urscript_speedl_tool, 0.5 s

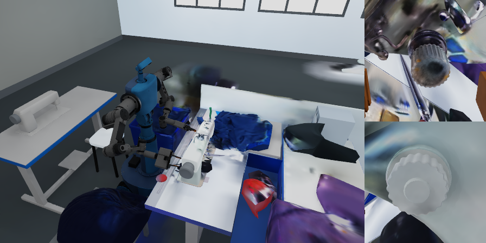R -27 1151 1191, 94 0 -34, -28 59 -76, 53. L 91 1117 1512, 88 6 -47, -31 -68 -67, 43. Camera 1241, 0 56 83, 100 0 0

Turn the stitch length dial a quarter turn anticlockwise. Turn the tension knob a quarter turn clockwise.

speedl(in_tool([-0.008, -0.002, 0.001, 0.00, 0.00, 0.07]), a=5) # right
rq_move(57) # right
speedl(in_tool([-0.010, 0.003, 0.004, -0.04, 0.08, -0.06]), a=5) # left
rq_move(96) # left
